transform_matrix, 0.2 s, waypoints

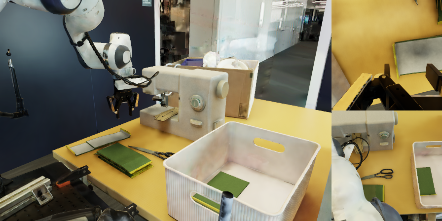R 621 327 105, 1 2 -100, -99 16 0, 56. Camera 73 -566 493, 63 70 -33, 75 -66 0
matrix: -0.157 -0.988 0.006 0.621 -0.987 0.157 0.021 0.327 -0.022 -0.002 -1.000 0.105; gripper: 0.056

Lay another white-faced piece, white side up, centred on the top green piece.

matrix: -0.017 -1.000 0.000 0.635 -1.000 0.017 0.000 0.351 0.000 0.000 -1.000 0.078; gripper: 0.057
